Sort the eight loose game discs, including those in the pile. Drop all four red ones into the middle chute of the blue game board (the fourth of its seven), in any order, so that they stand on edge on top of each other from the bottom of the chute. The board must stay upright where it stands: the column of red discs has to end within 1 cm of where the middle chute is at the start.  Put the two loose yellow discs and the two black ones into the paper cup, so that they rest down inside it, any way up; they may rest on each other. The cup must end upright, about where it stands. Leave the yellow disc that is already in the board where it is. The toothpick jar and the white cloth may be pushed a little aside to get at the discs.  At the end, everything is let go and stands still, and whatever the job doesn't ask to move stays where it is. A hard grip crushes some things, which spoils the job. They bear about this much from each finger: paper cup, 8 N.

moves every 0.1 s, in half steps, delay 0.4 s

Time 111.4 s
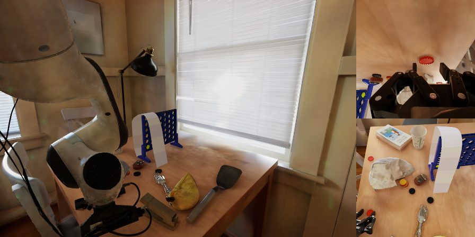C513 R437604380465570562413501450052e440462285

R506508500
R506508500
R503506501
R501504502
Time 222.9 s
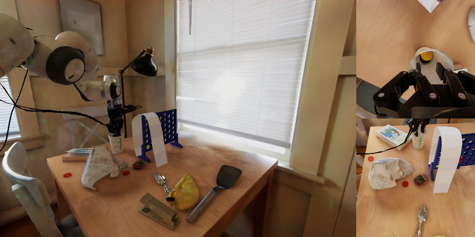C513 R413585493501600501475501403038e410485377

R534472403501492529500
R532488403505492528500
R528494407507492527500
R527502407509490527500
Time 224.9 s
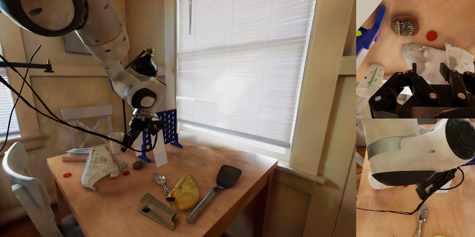C513 R442580438453588507481498402053e437462336

R503528522511494522500
R499524523511494520500
R499520523510494518500
R500518521509494516500
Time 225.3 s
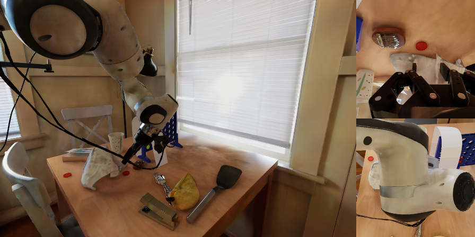C513 R445591429439579507484496401053e446472333

R502514520509494514500
R504512520508494512500
R507510521508494512500
R507510521508494510500
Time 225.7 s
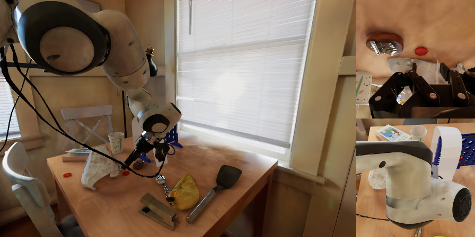C513 R444597429435576508485497401053e450477333

R506510519506494511500
R506506519506494511500
R507502521507494508500
R507498523507494508500
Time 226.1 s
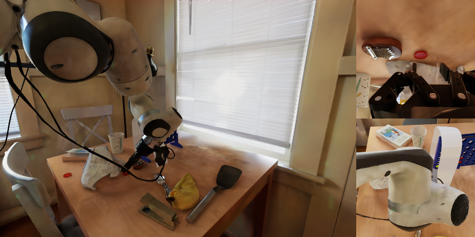C513 R443600428433574508485498401053e451480333

R507496523506494506500
R507494523506494506500
R507494521506494506500
R509496522506496506500
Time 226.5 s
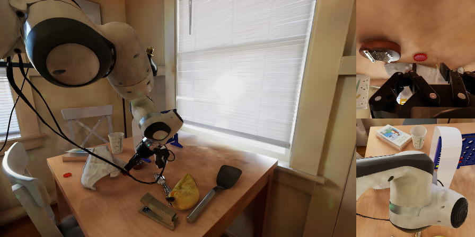C513 R443601428432573508485497401053e452481333

R513496519506500504500
R513496515
R511496509
R507496502
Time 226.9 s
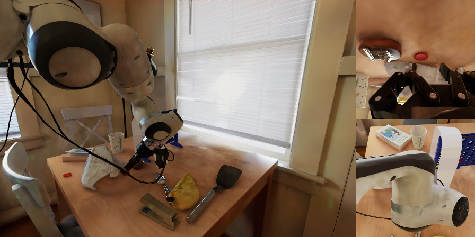C513 R443601429431572507488498401053e452482334

R502496499
R499496498
R497498497
R497498497
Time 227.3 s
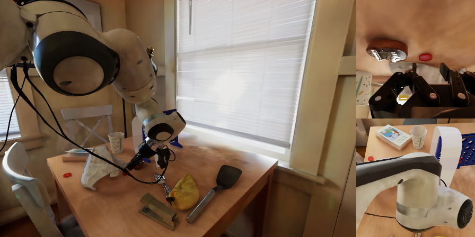C513 R444601431430570509488500401053e453485335

R497498497
R497498497
R497498497
R497498497
R497498497
R497498497
R499498496
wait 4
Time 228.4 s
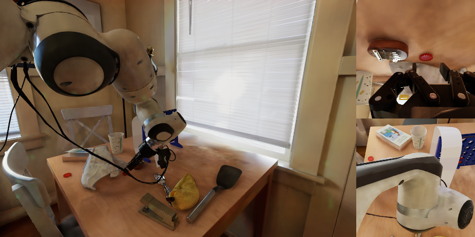C513 R444601431429570509488500401053e453485335

hold
hold
hold
hold
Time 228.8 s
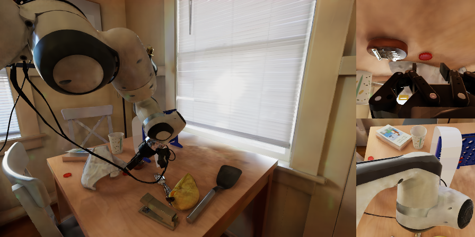C513 R444601431430570509488500401053e453484335

R499510503
R495516504
R492522507
R494520508
R495522510
R495526512
R494528513
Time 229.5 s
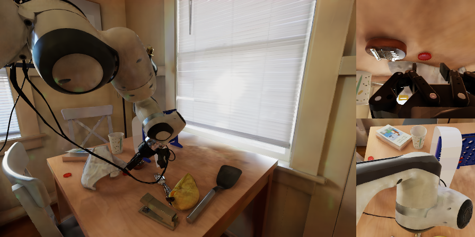C513 R444601430430570509488500401053e453484334

R494528513
R494528515
R496524514
R498520513
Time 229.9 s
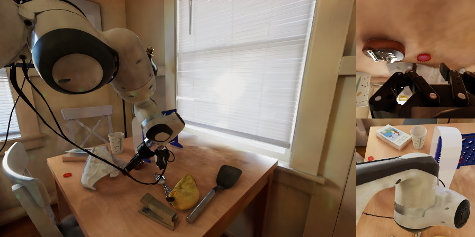C513 R443602430430571509487500401053e453484335

R498518513
R500516513
R500516513
R499514511
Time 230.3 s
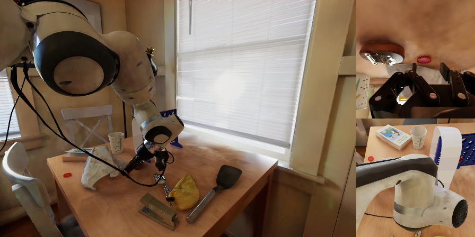C513 R442604430430570509487499401053e453485335

R503512510
R504506507
R508504504
R507500502
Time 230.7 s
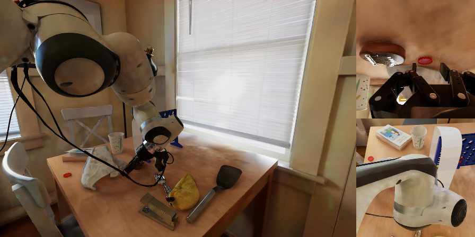C513 R442605431430570509487500401053e453485335

R504500499
hold
R499498496
R497498497
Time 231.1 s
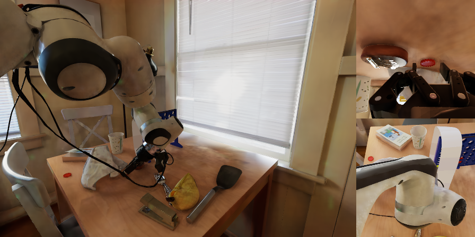C513 R442606432430570510487500401053e453487336

R497498497
R497498497
R497498497
R499498496
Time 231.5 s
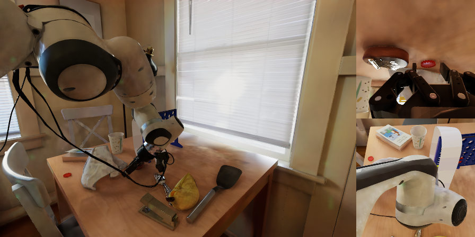C513 R442606432430571509487500401053e453487336

R499498496
R499498496
R499498498498498501460
R499498498498500501460
R500498500500500500460
R501498502500500500461
R501498502500500500470
R501498502500500500470
R501498502500500500470
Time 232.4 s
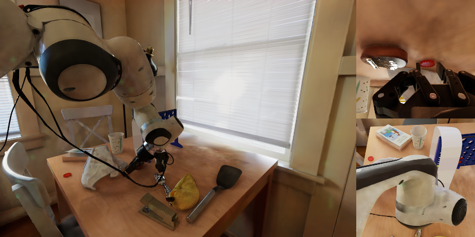C513 R442606432430571509488500401035e453487336

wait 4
R503470501494506502490
R506440504489512504490
R511418509480524509490
R514404512473532513490
R519404513469538514490
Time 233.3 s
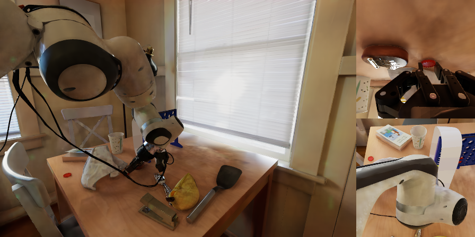C513 R442606432430571509488500401030e453487336

R519414513467540515490
R519424513465542516490
R517430513466542517490
R520436515464542518490
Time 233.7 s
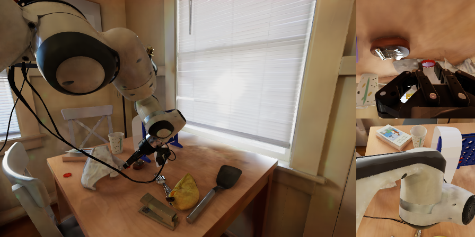C513 R444597434428569509478489403030e452484336

R522438516463542516490
R525440517463542516490
R525440519463542516490
R525438519463542516490
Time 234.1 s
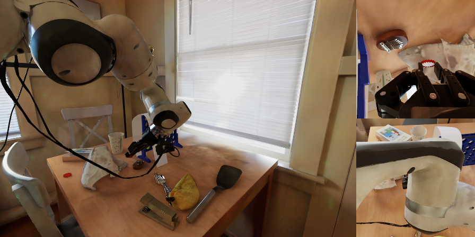C513 R446585436425565512461471413030e451481336

R527438519463544516490
R527438519463544516490
R527440519463542516490
R529440518463542516490
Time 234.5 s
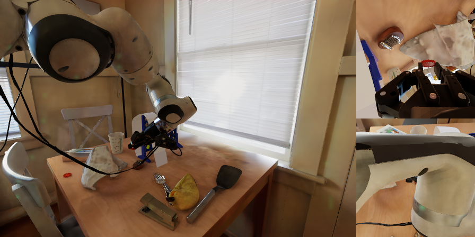C513 R449578439422561515450454427030e450480336

R530442520463542516490
R530442522463542516490
R530444522461542517490
R528446522461542517490
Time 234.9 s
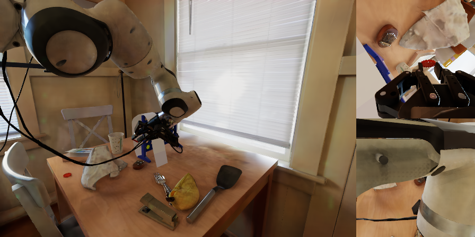C513 R453568442421557522441436451030e449478336

R528446522462542519490
R528448522464542518490
R530450522464544518490
R530452522462544519490
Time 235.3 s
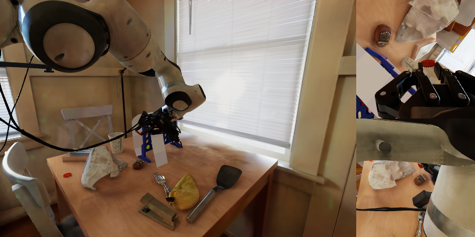C513 R457560446421555527439424476030e447476337

R530454522462542519490
R531456524462542519490
R530458526462542519490
R530460526462544519490
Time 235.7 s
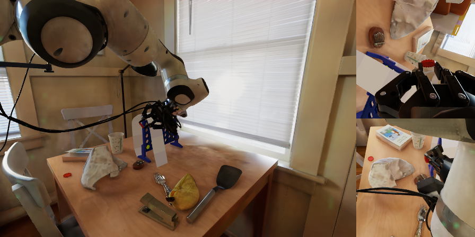C513 R461553450422553533444417502030e446475338

R530462528462544519490
R531466530462544519490
R532468534463544516490
R533474538463546516490
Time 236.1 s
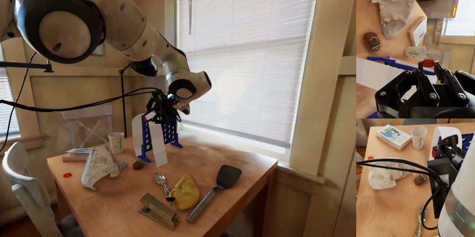C513 R465546454424553538455415528030e445473339

R535476541463548516490
R536482545463548516490
R534484548463548516490
R535486550465548516490
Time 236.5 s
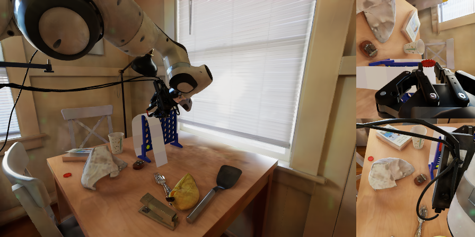C513 R467541457426553542468418548030e444473340

R536488551465550516490
R536492551466550517490
R536494551466550517490
R536498553466550517490
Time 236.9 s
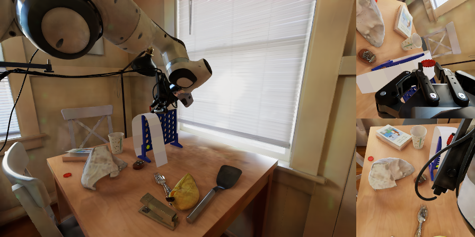C513 R470537464431556546488429569030e442472343

R536500553466550517490
R537504555466550519490
R537508555466548519490
R538512557466548519490
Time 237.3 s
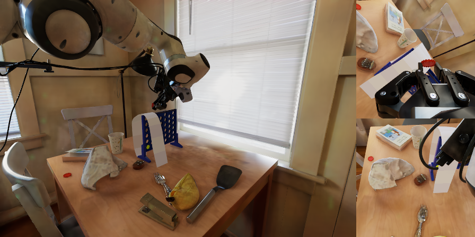C513 R473535470437560549509443581030e440473347

R539516557466548517490
R538522557464548518490
R537526555465548516490
R533524542475536512490
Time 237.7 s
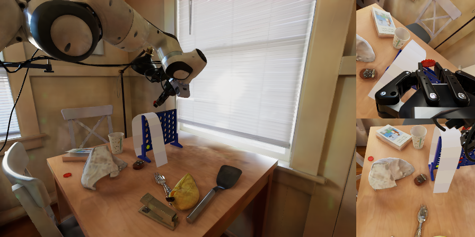C513 R474533477441563551531459586030e438475351

R528530535482528508490
R528532527487522506490
R526534521489520506490
R523534520489518504490
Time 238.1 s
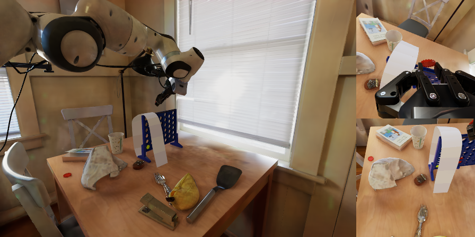C513 R476534483445567551549476584030e437479356

R521532518490516503490
R521530518490516503490
R520528517492516502490
R520526515492514502490
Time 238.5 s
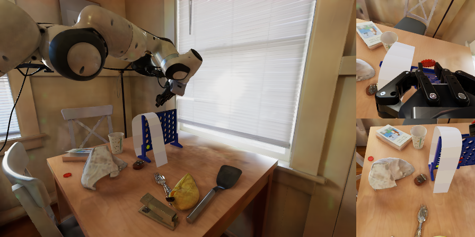C513 R476536488448569551558486580030e436484360

R521522512494512502490
R521518508496510499490
R523516505497508499490
R521514501497508499490
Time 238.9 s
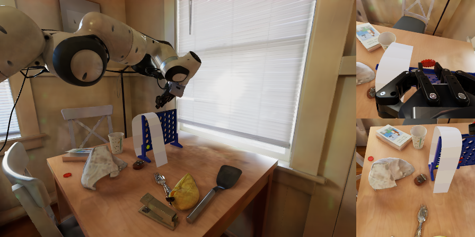C513 R476539490448570550562490578030e436487362

R521512501497508499490
R521514500497508499490
R518512503
R514510504
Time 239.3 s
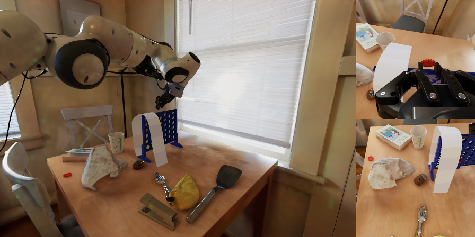C513 R476540491449570550563491577030e436489363

R508506506
R503502503
hold
hold
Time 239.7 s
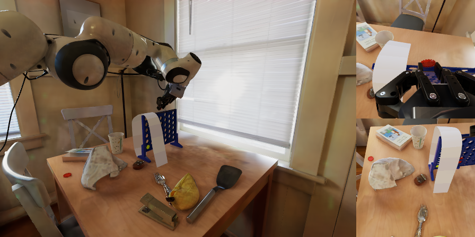C513 R478541490450571550565492576030e436489363

hold
hold
hold
hold
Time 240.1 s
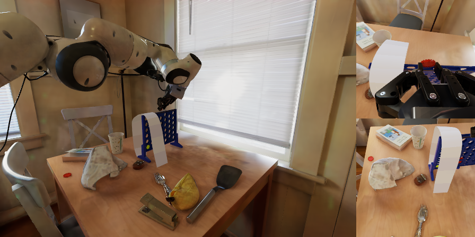C513 R479542491451571551566492575030e436490363

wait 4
R499500498
R501504497
R501506497
R501510497
R501514497
R499518498
R499516498
R500514500
R500510500
R500508500
R500508500
R500508500
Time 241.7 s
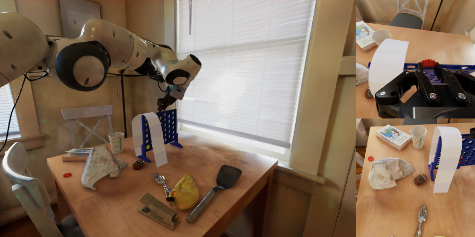C513 R479543491451571551566492574030e436490363

R500506500
R500506500
hold
hold
hold
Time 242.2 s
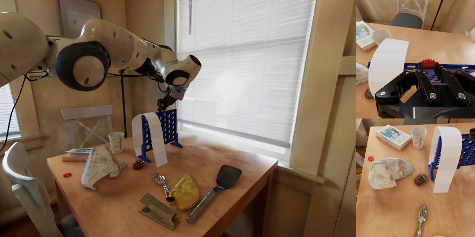C513 R479544491451571551566492574030e436490363

hold
hold
R500498500501500502514
R500498500501500502514
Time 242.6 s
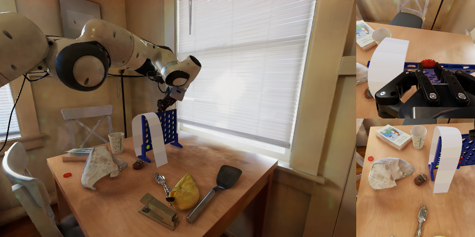C513 R479544491451571551566492575030e436490363

R500498500501500502514
R501498502501500502507
hold
R497496503
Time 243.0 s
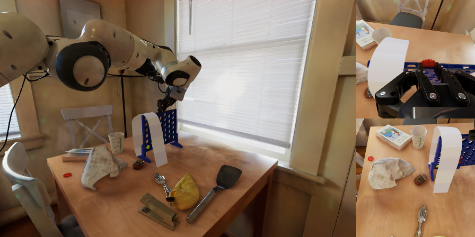C513 R479544491451571551566492575030e436490363

R497496503
R497496503
R499496503
hold
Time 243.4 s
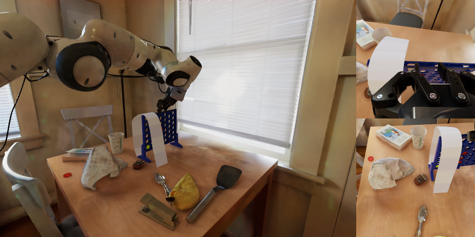C513 R479545491452571551566492575045e436490363

hold
R493478479504490492508
R487456460508482485508
R471450442512472477505
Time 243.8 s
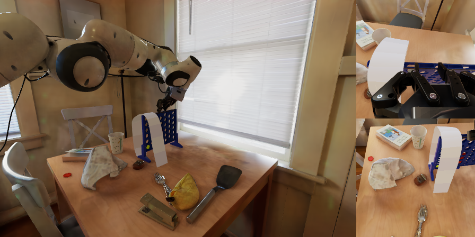C513 R479544491451571551566491575045e436490363

R452452425513464470500
R435468418514462466500
R423484413513460462500
R416500410512460460500
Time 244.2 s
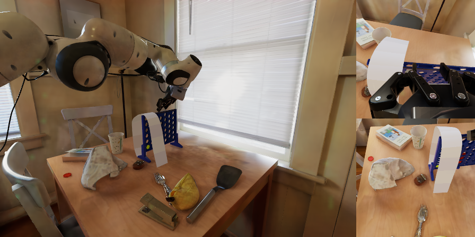C513 R479542490451570552562486577053e436488362

R412508405514460460500
R411516401514462460500
R410520399514462460500
R408524399516462459500
